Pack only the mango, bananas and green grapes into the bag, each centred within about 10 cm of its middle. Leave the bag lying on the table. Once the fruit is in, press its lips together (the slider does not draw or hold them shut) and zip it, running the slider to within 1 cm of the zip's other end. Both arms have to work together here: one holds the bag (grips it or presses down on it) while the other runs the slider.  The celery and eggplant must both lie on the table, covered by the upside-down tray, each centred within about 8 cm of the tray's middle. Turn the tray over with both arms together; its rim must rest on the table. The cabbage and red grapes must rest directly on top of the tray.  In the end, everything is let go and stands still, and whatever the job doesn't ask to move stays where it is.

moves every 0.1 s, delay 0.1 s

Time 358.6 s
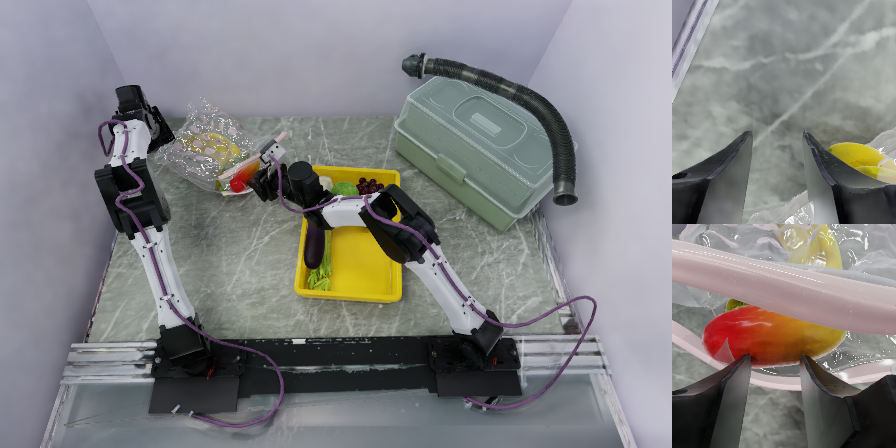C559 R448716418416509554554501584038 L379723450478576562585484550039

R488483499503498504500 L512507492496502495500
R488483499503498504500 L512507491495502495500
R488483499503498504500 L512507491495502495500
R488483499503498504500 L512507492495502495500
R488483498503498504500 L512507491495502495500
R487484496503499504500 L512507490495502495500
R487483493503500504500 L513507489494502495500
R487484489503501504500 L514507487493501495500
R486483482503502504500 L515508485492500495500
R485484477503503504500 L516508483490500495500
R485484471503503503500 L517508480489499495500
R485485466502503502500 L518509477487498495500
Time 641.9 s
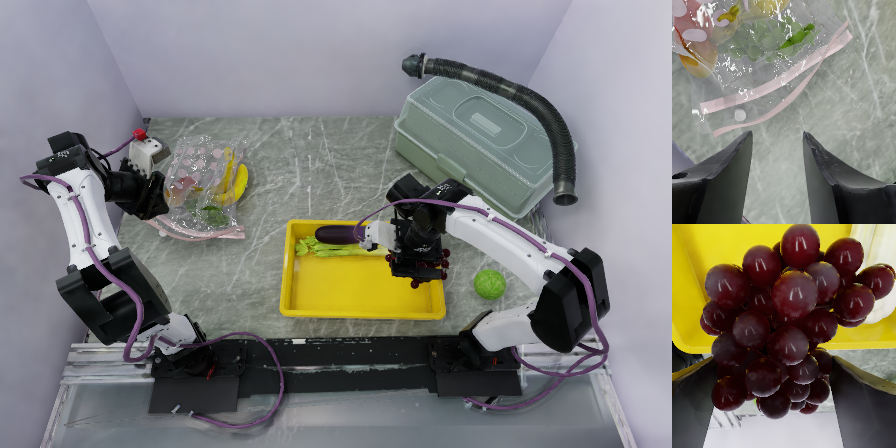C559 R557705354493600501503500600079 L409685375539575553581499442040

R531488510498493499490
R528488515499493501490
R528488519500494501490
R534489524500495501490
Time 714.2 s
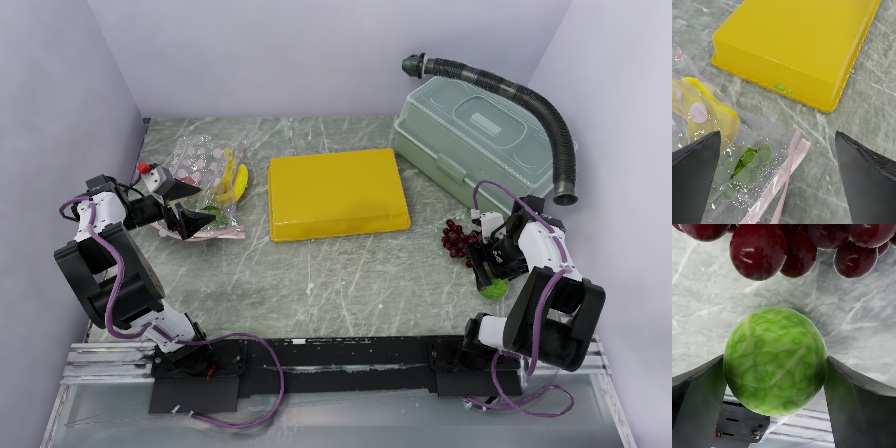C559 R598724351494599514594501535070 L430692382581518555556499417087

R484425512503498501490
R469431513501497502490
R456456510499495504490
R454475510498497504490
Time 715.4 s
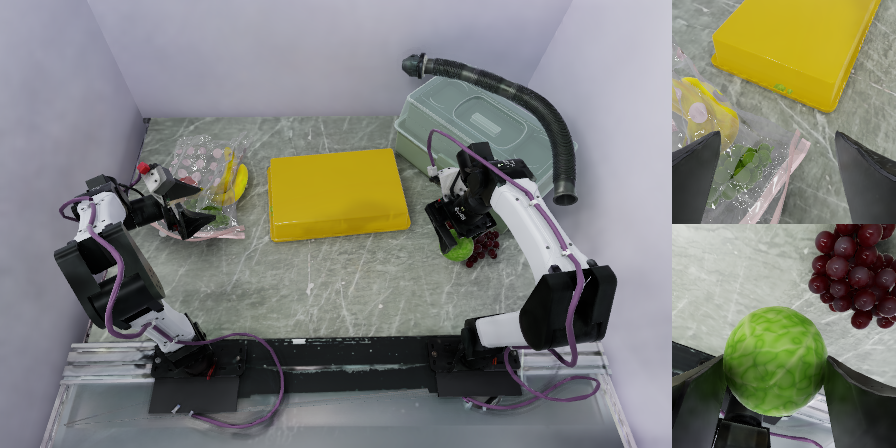C559 R570701364487598516587504548070 L430692382581518555556499417087

R460489533508498503490
R467491528508498503490
R466490529508498503490
R465490530508498503490
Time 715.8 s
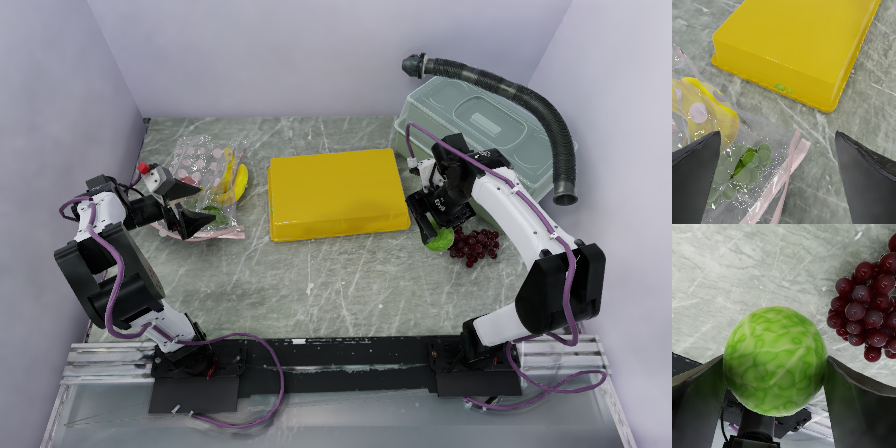C559 R559700370484597518585504552070 L430692382581518555556499417087

R459489533509497504490
R465490529508498504490
R465490528508498504490
R464489529508498503490
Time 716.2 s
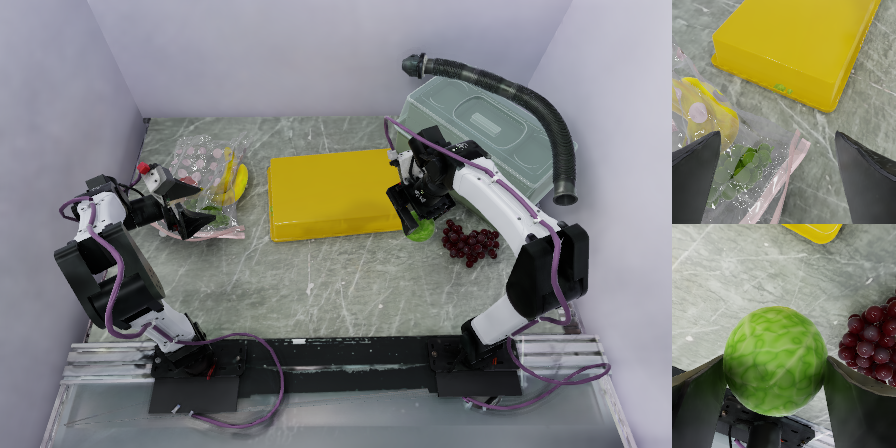C559 R550700375482596520583504555070 L430692382581518555556499417087

R457488533509497504490
R463490529508497504490
R464490528508497504490
R463488529508497504490
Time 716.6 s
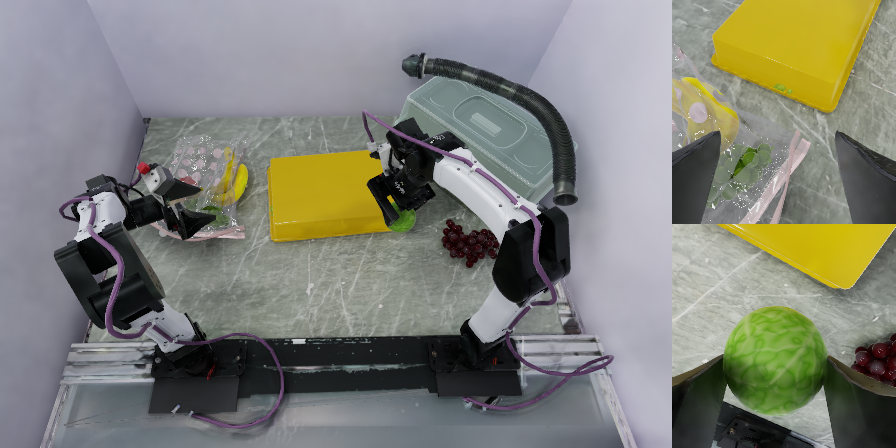C559 R539700382479595522581504559070 L430692382581518555556499417087

R456487532509496504490
R462488528508497504490
R463490526508497504490
R463489527508497504490
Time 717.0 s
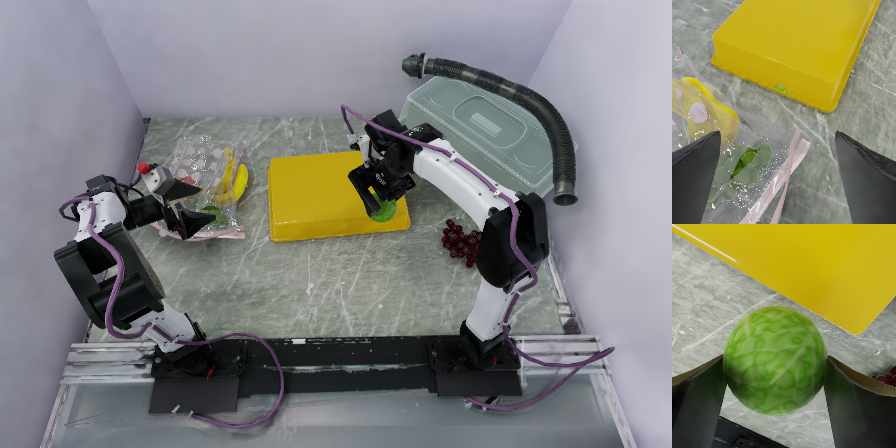C559 R528700388477594524578504562070 L430692382581518555556499417087

R457487531509496504490
R462488527508497504490
R462491526507497504490
R463491525507496504490
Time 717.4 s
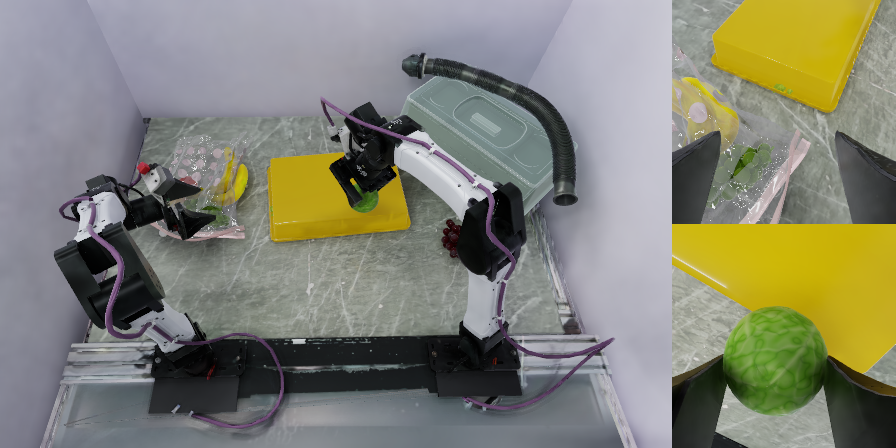C559 R517699394474593526575503566070 L430692382581518555556499417087

R457490529508495505490
R465492522507496504490
R468501519503497501490
R472506518501498499490
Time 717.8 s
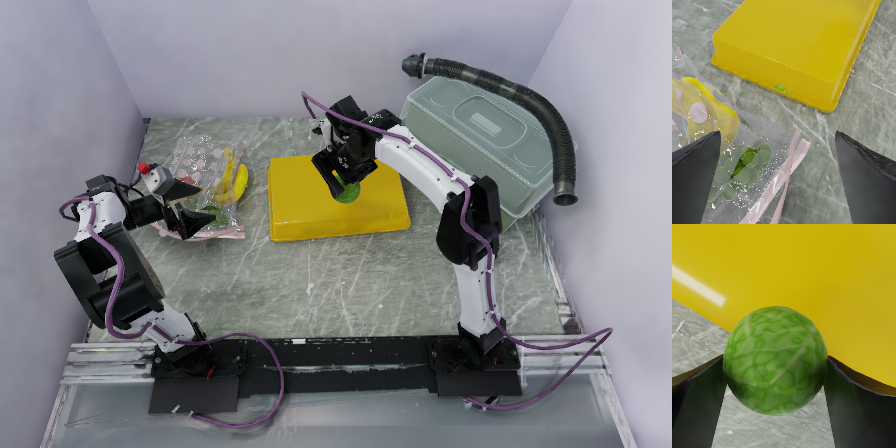C559 R507700400470591528573502569070 L430692382581518555556499417087

R472507520
R478510513499499498490
R486510505498500497490
R491505504
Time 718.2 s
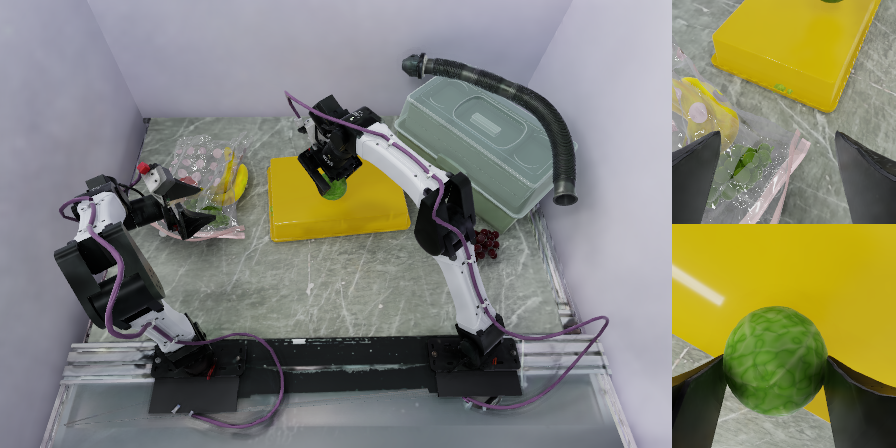C559 R499706405471592526572502570070 L430692382581518555556499417087

R494503503500500498490
R495501502
R495501503501500499490
R496502501
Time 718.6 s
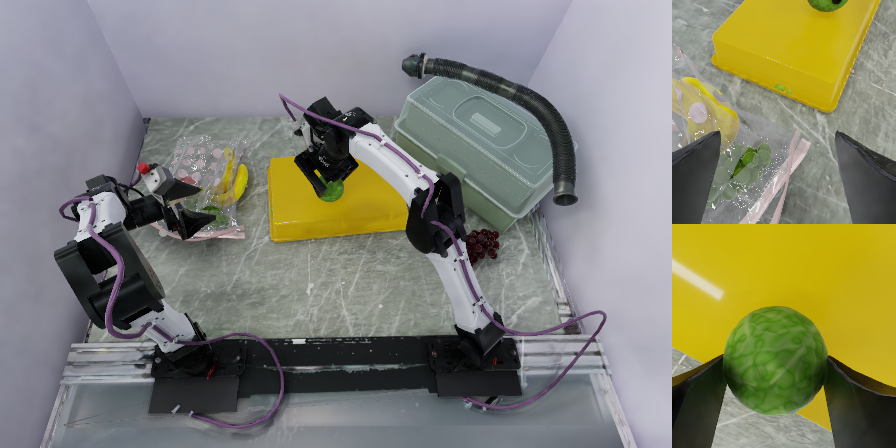C559 R498708405473593525572502569070 L430692382581518555556499417087

R496502501501500499490
R496504501
R496505501500500499490
R496504501
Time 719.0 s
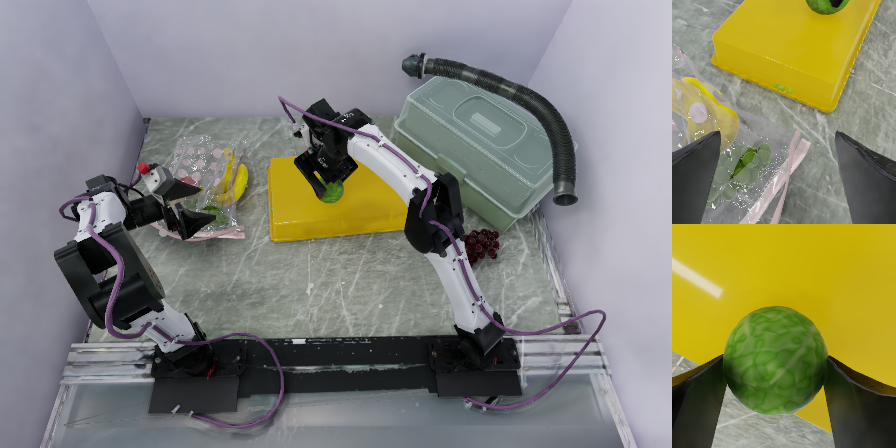C559 R498709405474593524572502569070 L430692382581518555556499417087

R496504501
R496504501500500500519
R496504501501500500519
R496504501500500500518
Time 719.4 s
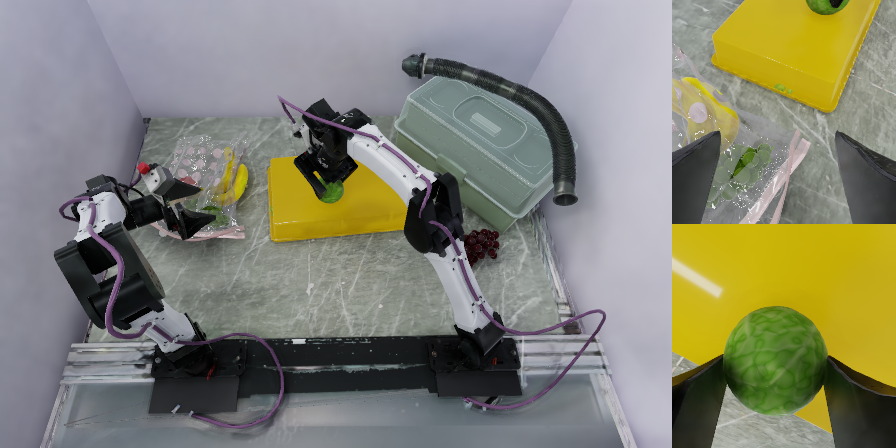C559 R498710405475594524572502569078 L430692382581518555556499417087

R496501501
R497498502
R497494503
R498491503503500502500
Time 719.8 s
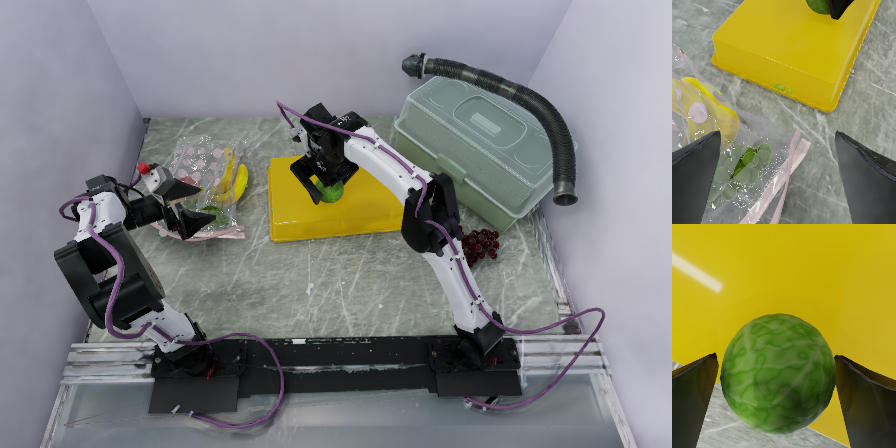C559 R498712405476594522572502569087 L430692382581518555556499417087

R498492503
R499494502
R500494501
R500495500
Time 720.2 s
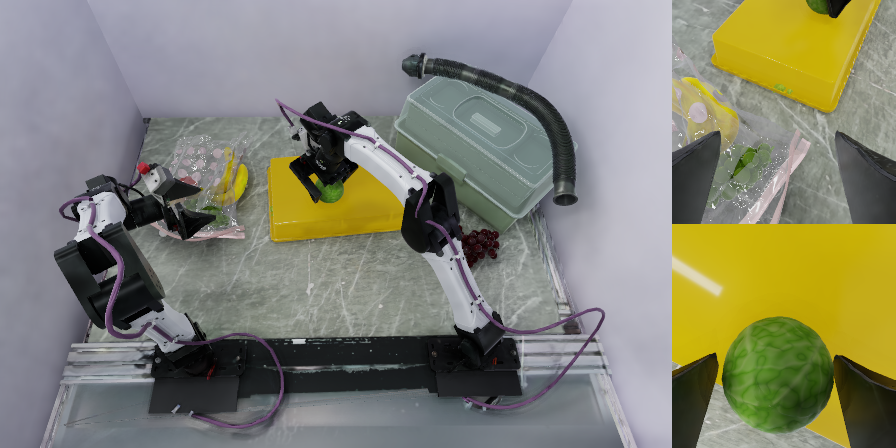C559 R497712406475594524572502569087 L430692382581518555556499417087

R500495500
R500495499
R501495499
R501496498
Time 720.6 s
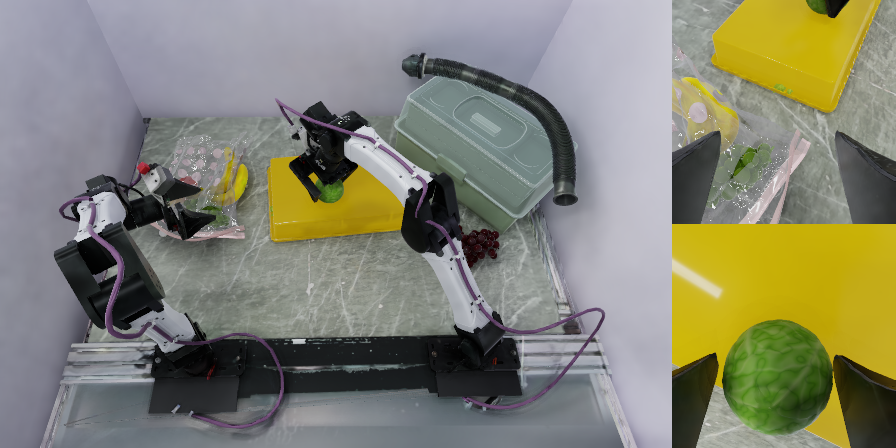C559 R497712406475594524572501569087 L430692382581518555556499417087

R502496499
R501497499
hold
hold
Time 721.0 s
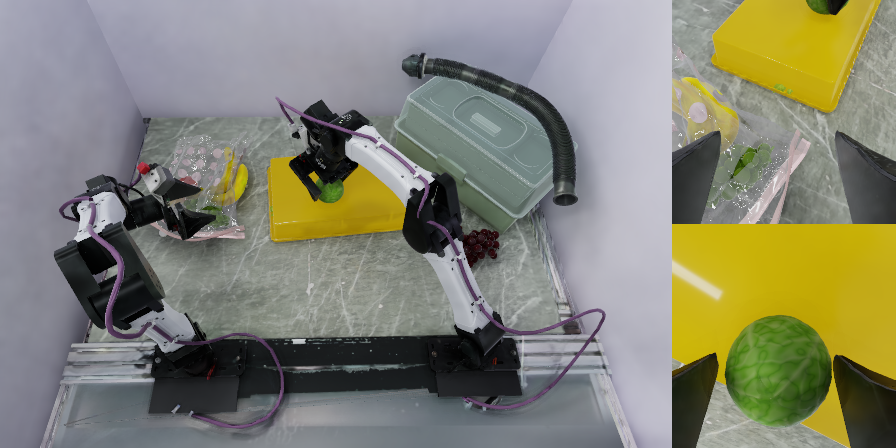C559 R497710406474593525572501569087 L430692382581518555556499417087

R501502499
R501502499
R501502499
R501502499
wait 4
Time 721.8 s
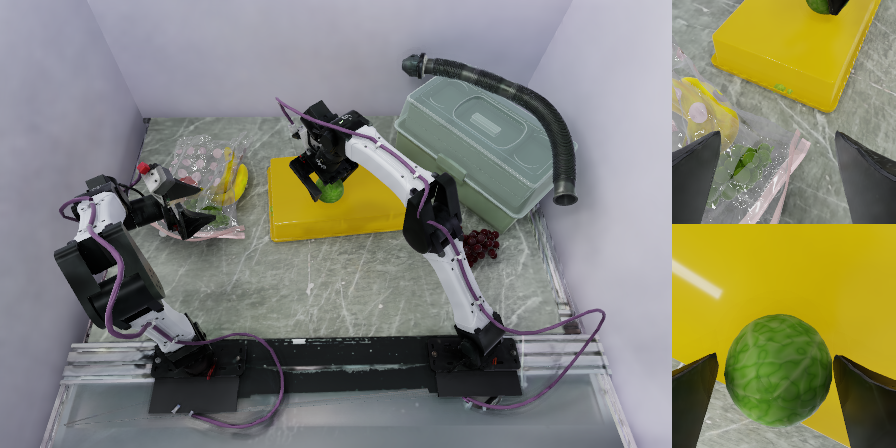C559 R497711406474593525572501569087 L430692382581518555556499417087

hold
R501489501502500502500
R502477501504500504500
R503461501507500506500
R503448501510500509500
R516451503511500509460
R528462504509499509460
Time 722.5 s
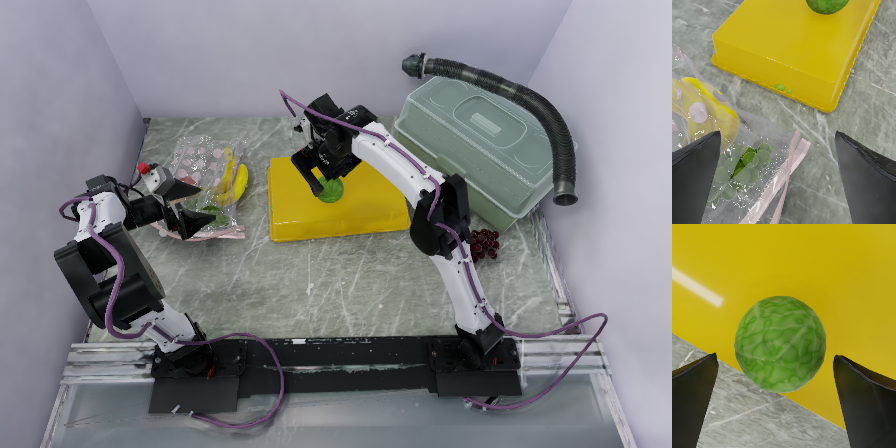C559 R499699404469590531572501569077 L430692382581518555556499417087

R532476506507499507460
R537490514505498505460
R538501516504497503460
R540508513502495502470
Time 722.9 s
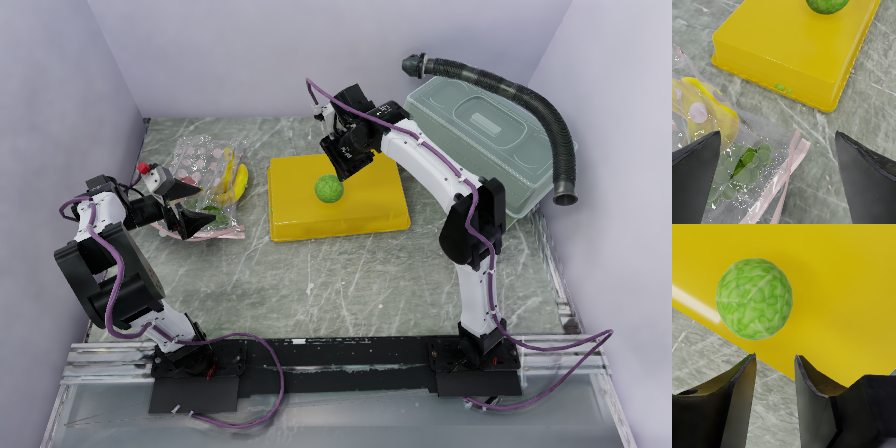C559 R509692404466587536573501568019 L430692382581518555556499417087

R530508510501495502492
R530503511502494503500
R531501511503494503500
R538504509503494503500
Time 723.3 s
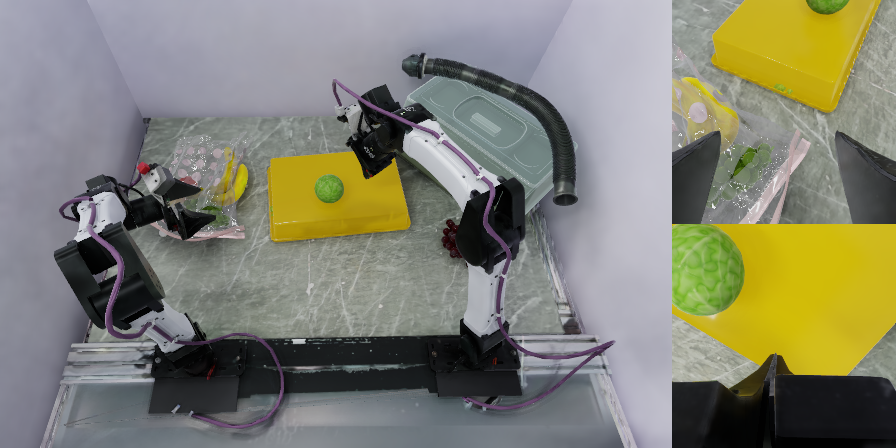C559 R522696406466588534572501569000 L430692382581518555556499417087

R533503509502495503500
R534503510503494503500
R533503510503493503500
R538507508502493503500
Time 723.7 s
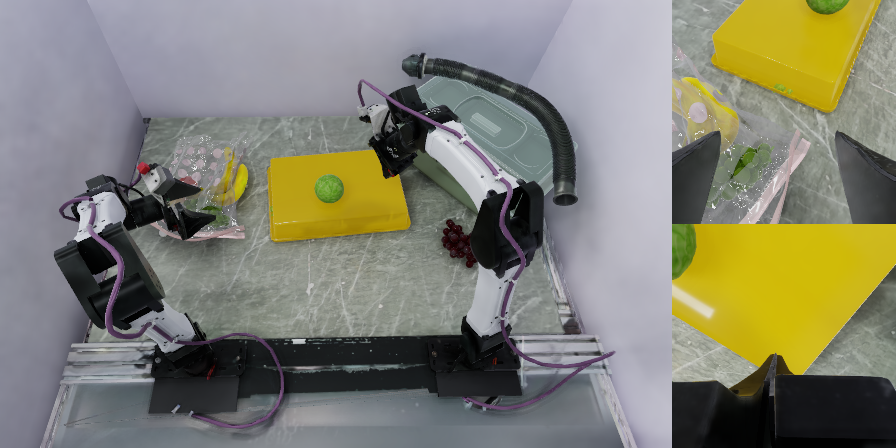C559 R533697407466587535572501569000 L430692382581518555556499417087

R531505508501494502500
R531509509502494502500
R530514507502493503500
R529518505501493503500
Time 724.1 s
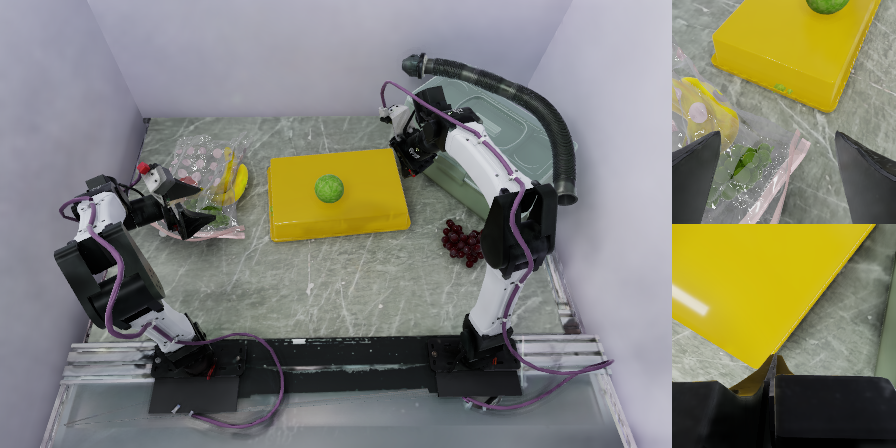C559 R545699409465587535571501570000 L430692382581518555556499417087

R525527506501494503500
R518532508503495503500
R508541507503495503500
R503545507503495503500
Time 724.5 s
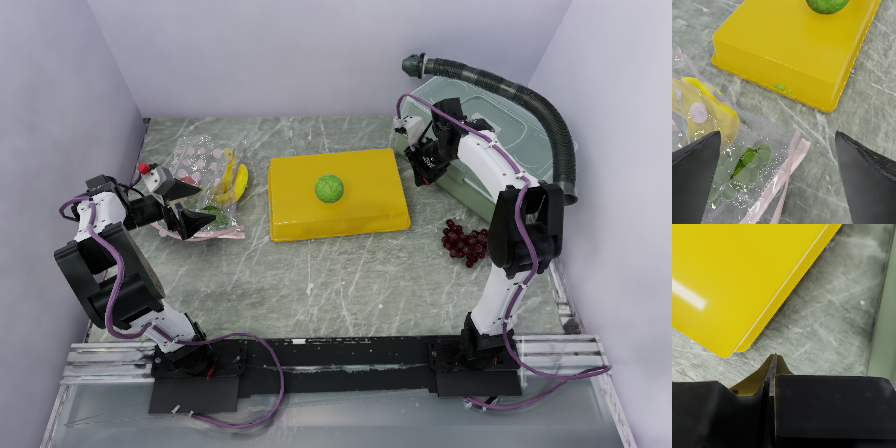C559 R554710408465588531570502572000 L430692382581518555556499417087

R500543511504496503500
R501541513504497503500
R501535512503497503500
R498529511502498503500
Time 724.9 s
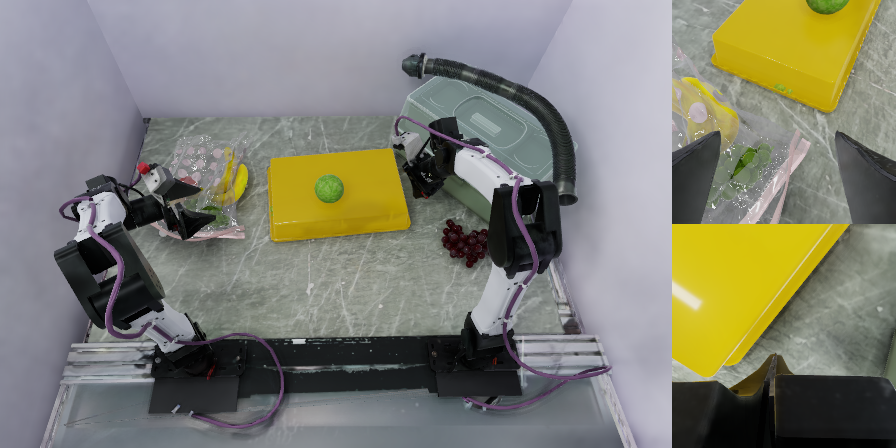C559 R555719408464587534568500573000 L430692382581518555556499417087

R494525509500498503500
R489519507500498503500
R487517505499498503500
R484516501498498503500
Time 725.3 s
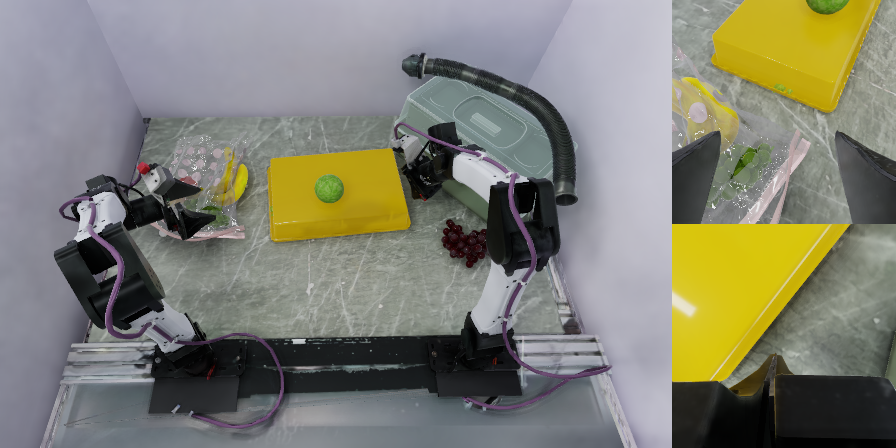C559 R554721410463585537568498573000 L430692382581518555556499417087

R482516499497498502500
R483517499496499502500
R485517499496500502500
R489517499495501501500
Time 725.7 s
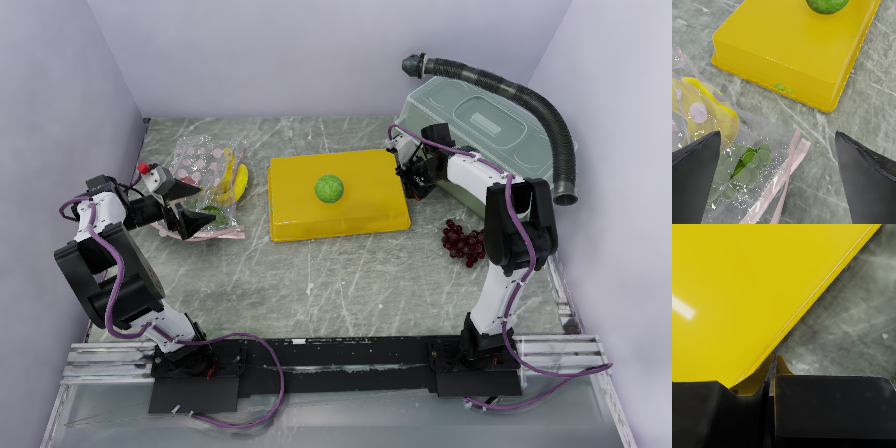C559 R549721410462585536567498574000 L430692382581518555556499417087

R489516500496501501500
R487516500496500501500
R486516500496499501500
R488516500496499502500
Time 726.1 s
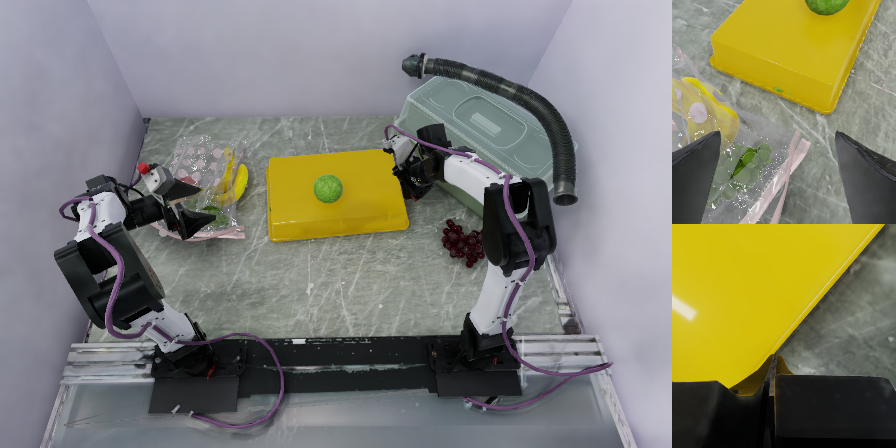C559 R548722409462585537568498574000 L430692382581518555556499417087

R491515501496499502500
R493514502496500502500
R494514502496499502500
R494514502497499502500
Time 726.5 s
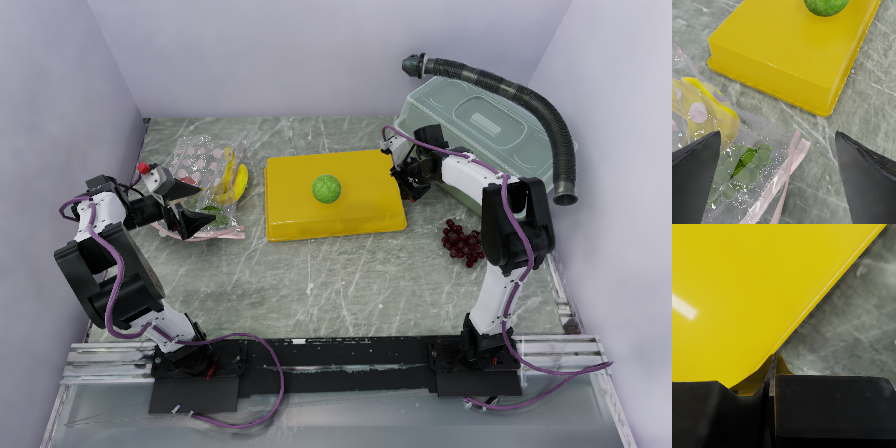C559 R547722409463585536568498574000 L430692382581518555556499417087

R494514502497499502500
R494511502497499502500
R494505502
R494499502
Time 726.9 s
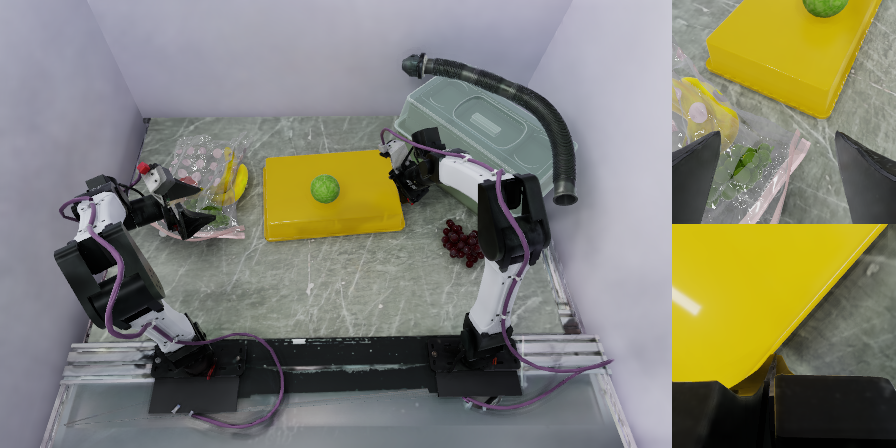C559 R547727409463587533568501574000 L430692382581518555556499417087

R495494503
R496493503
R498494503
R499496502
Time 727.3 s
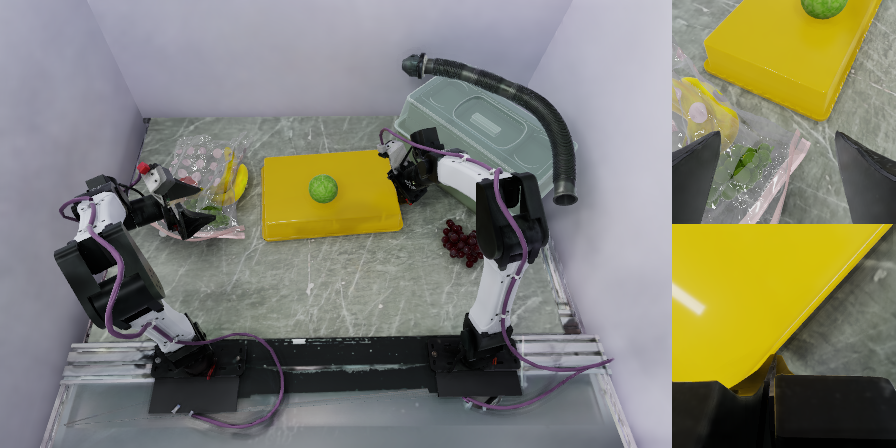C559 R546726409461586533567502574000 L430692382581518555556499417087

R500498501
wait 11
R508491497
R515484495
R518467488
R520453481
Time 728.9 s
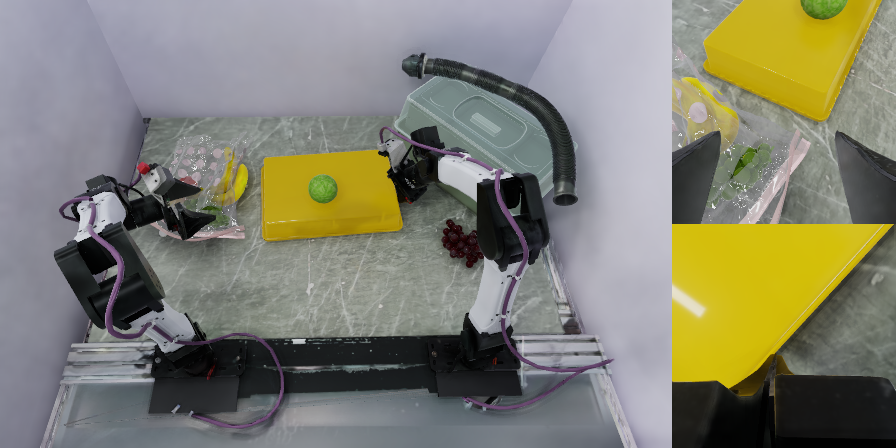C559 R546724409460586533567502574000 L430692382581518555556499417087

R527450475499496497540
R531454470498493496540
R537472466495486492540
R540489462492481489540
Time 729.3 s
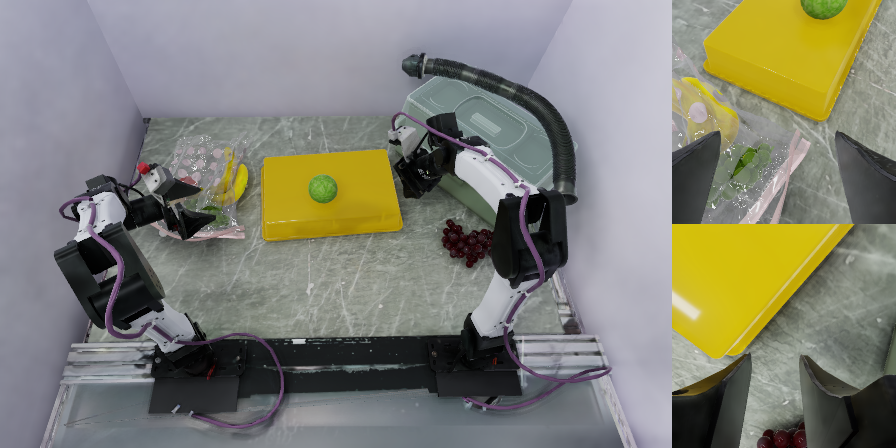C559 R552707405460584536564498577041 L430692382581518555556499417087

R542499460490477487540
R542502459490474487533
R543500459491473488511
R543496460493473488505
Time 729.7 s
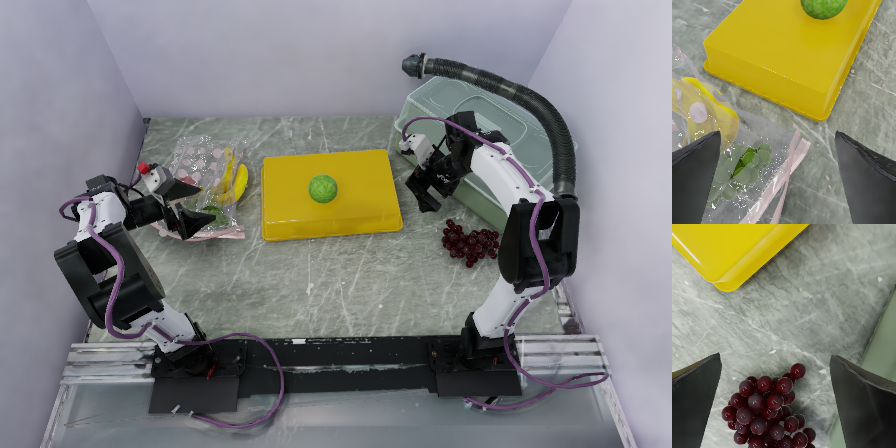C559 R562707398464590524550497586085 L430692382581518555556499417087

R542495460493472488500
R542495460493472488500
R543496460493472488500
R542497462492474488500
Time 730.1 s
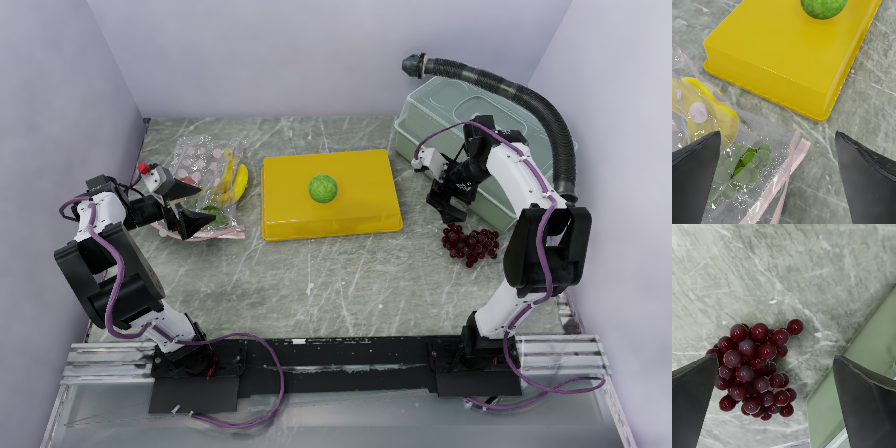C559 R572705390468594514528496596087 L430692382581518555556499417087

R535498466493479489500
R530500468492481490500
R526501471492484491500
R525502472492486492500
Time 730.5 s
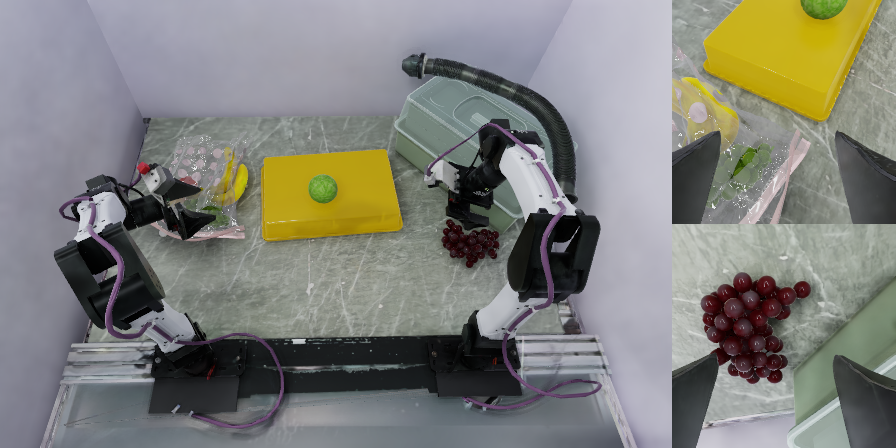C559 R581703386473596509509494599087 L430692382581518555556499417087

R523503472492489493500
R519503473492491494500
R516504475492493495500
R514506474491494496500
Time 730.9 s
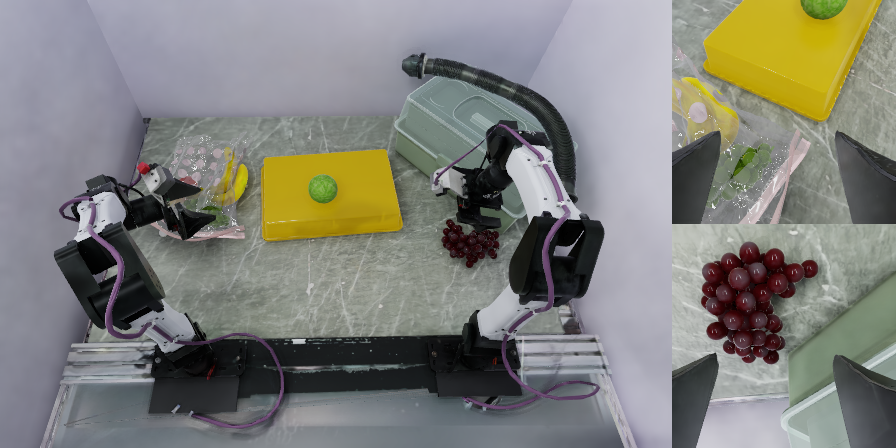C559 R585702384478597507499492600087 L430692382581518555556499417087

R515507473490494496500
R516507472490494496500
R515507472490494496500
R512508474490496497500
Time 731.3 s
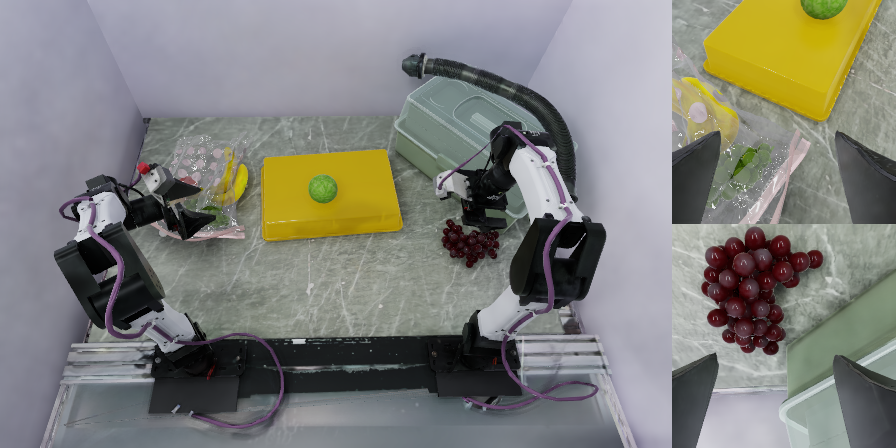C559 R588701383480598506494493600087 L430692382581518555556499417087

R509509475490497497500
R508509476490498498500
R507509476490499498500
R507509476490499498500
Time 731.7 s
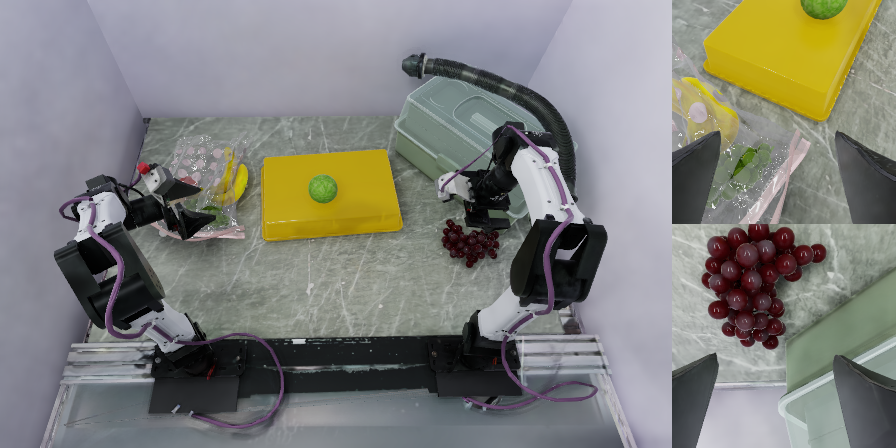C559 R588701382481598505492493599087 L430692382581518555556499417087

R506508478491499498500
R504505485493499499500
R502502492497500500500
R500500497
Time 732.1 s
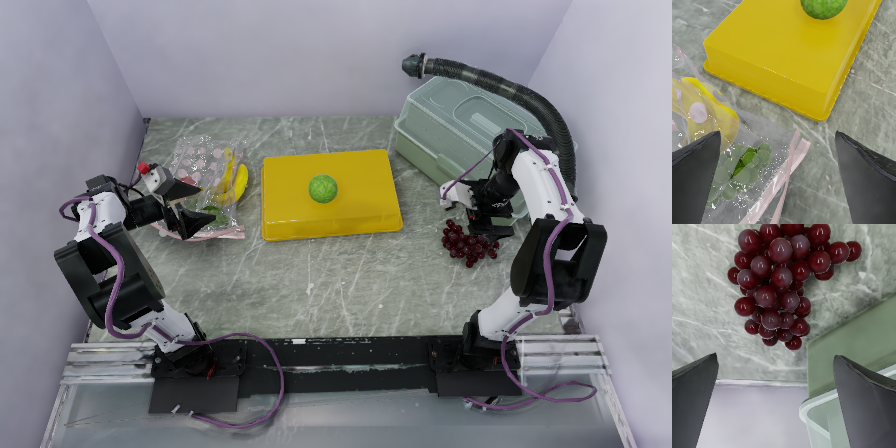C559 R590703377483598497491501600087 L430692382581518555556499417087

hold
hold
R499500502
R499500502
R499500502
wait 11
R500512501500501498500
R501525500500502495500
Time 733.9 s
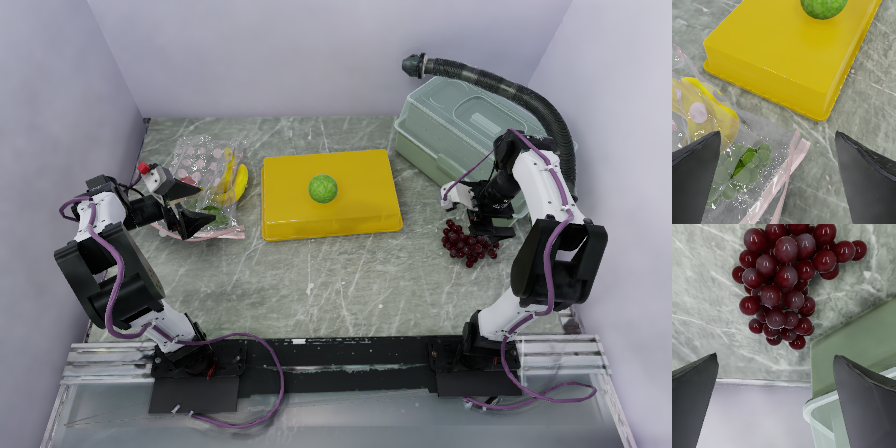C559 R590703377482598497491501600087 L430692382581518555556499417087

R502535499500503494500
R503539499500503492500
R503534504502502493500
R504531506503501494500
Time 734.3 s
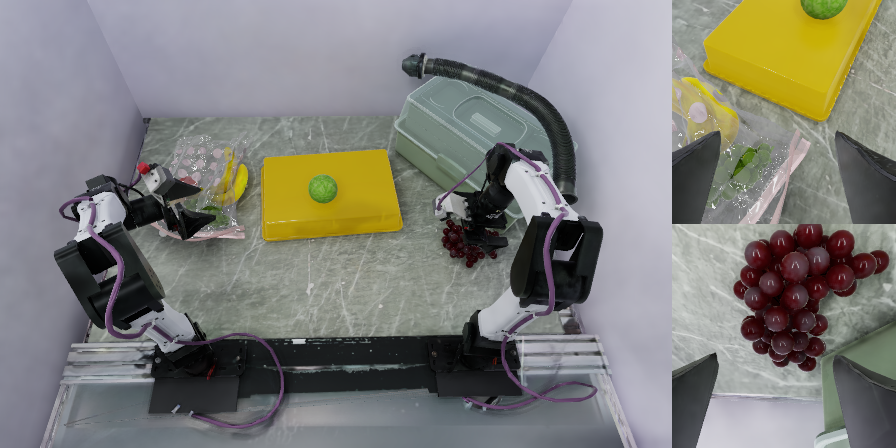C559 R590714375485599496494503600087 L430692382581518555556499417087

R504522506502501495500
R504521505501500496500
R503520504500500496500
R502522501499499497500
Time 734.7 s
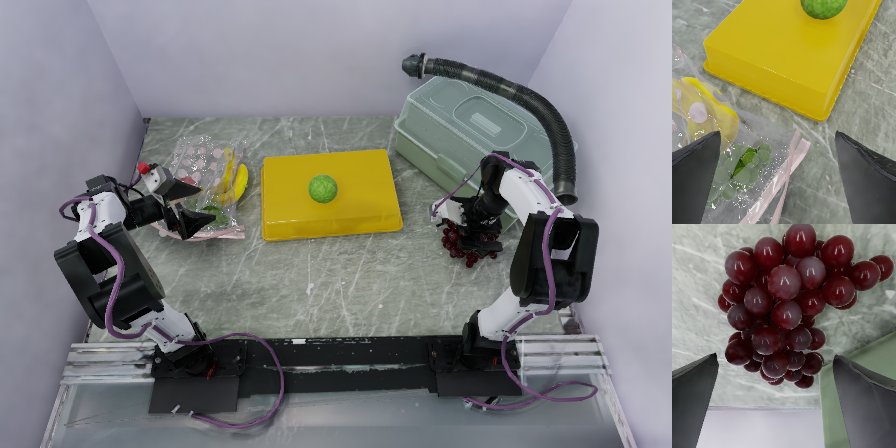C559 R590719376487599499496500600087 L430692382581518555556499417087

R502519499498499497500
R502516500499499497500
R502515500499499497500
R502515499498499497500
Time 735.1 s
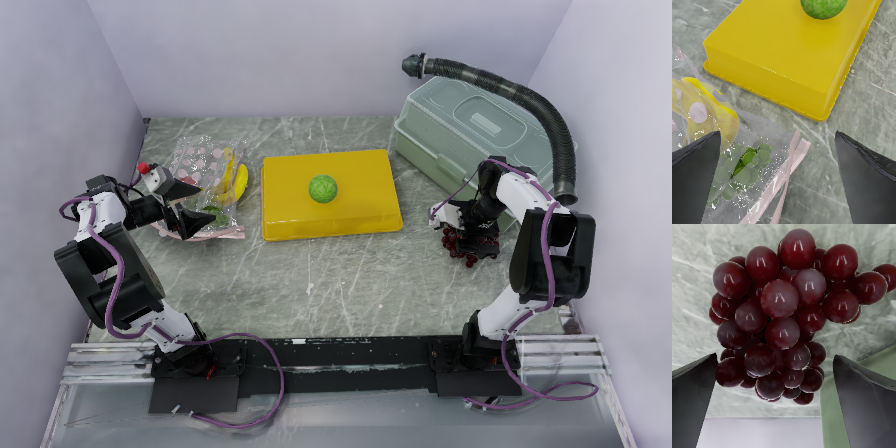C559 R590723376487599500496500600087 L430692382581518555556499417087

R502516498498499497500
R502516497498499497500
R502514497498499497500
R502510497498499497500
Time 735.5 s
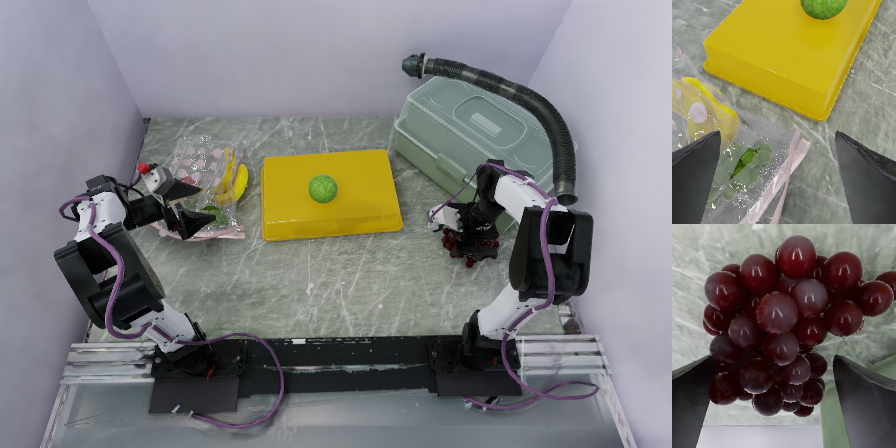C559 R590726376487599500496500600087 L430692382581518555556499417087

R501507498498499497500
R501506497498499497500
R501506496497499497500
R502506496497499497460
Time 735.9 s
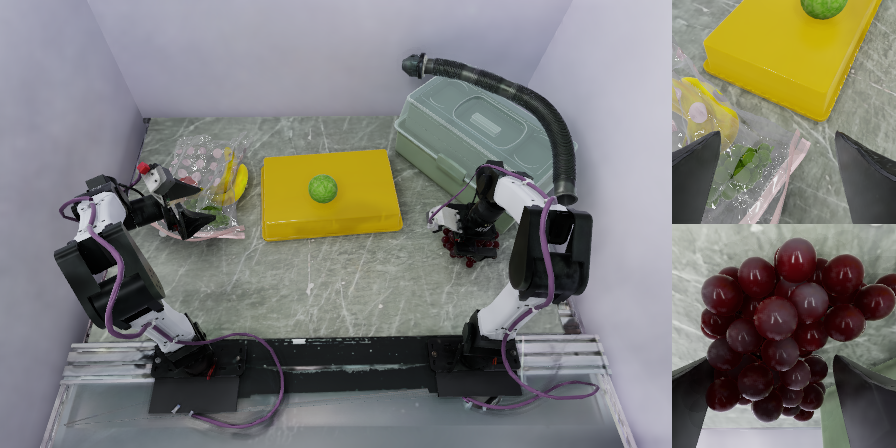C559 R590727377487599500496500600087 L430692382581518555556499417087

R501506496497499498460
R501504498498500498460
R501504498499500499460
R501503497499500499460
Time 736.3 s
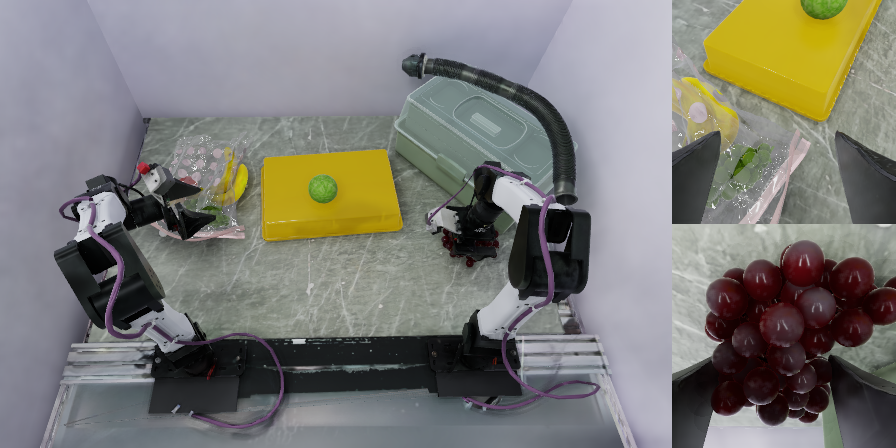C559 R591727376489599499495501600079 L430692382581518555556499417087

R501503497
R501503497
R501503497
R501503497
R501503497
R501503497
R501503497
R501503497
R501503497
R501503498
R496490496
R491476495
R478461499499504502490
R466447504501509505490
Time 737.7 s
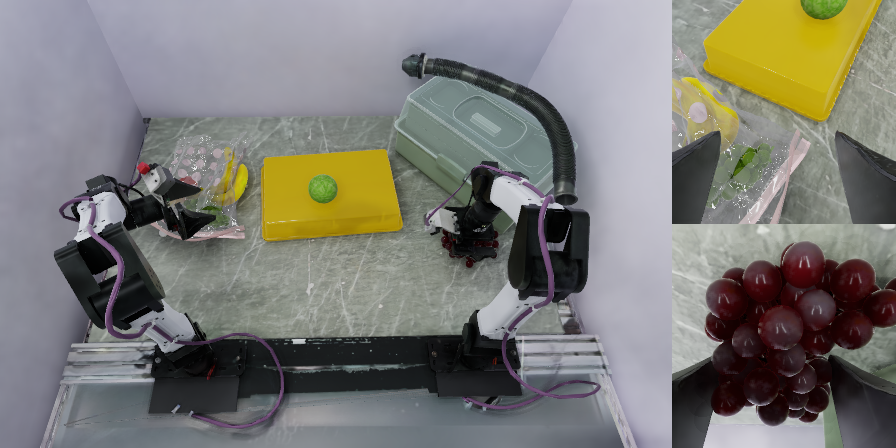C559 R589726375490599495495504600079 L430692382581518555556499417087

R455436514504517509490
R447434516505523512490
R447444514503525513490
R450454512502525512490
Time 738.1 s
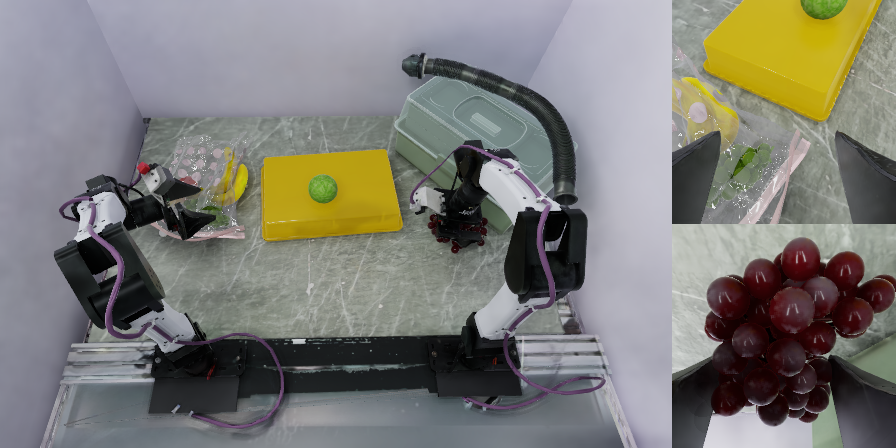C559 R575711381485599502508499600079 L430692382581518555556499417087

R454464511500524511490
R456473515499523510490
R455478521500522509490
R455481525502521508490
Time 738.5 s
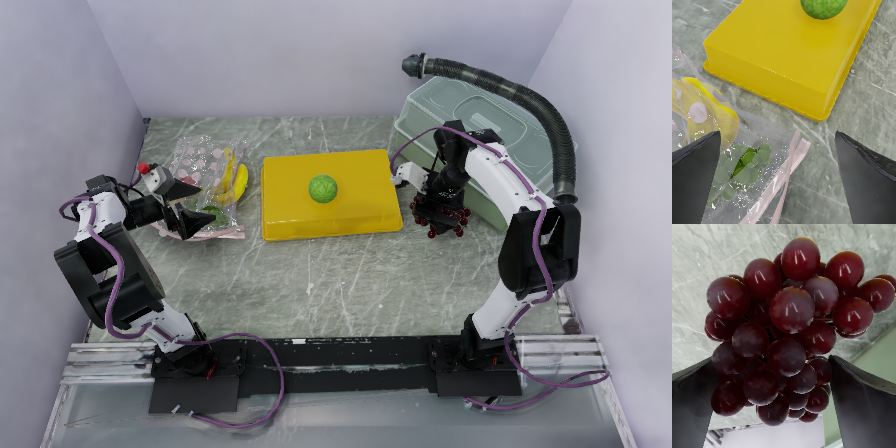C559 R563705384481598504527502596079 L430692382581518555556499417087

R466482520503517507490
R466483524504517507490
R465482528506517507490
R458482536507518507490
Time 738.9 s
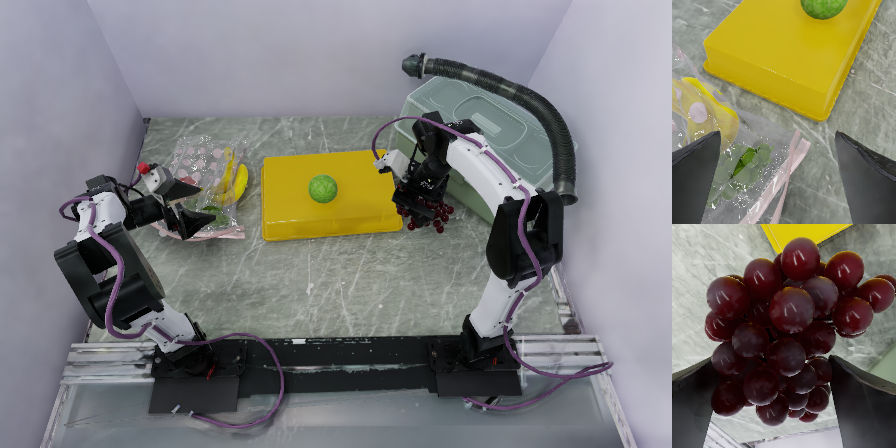C559 R553704388479598505541504591079 L430692382581518555556499417087

R465484530507514506490
R466484531507515505490
R467482532507517505490
R461480538508518505490
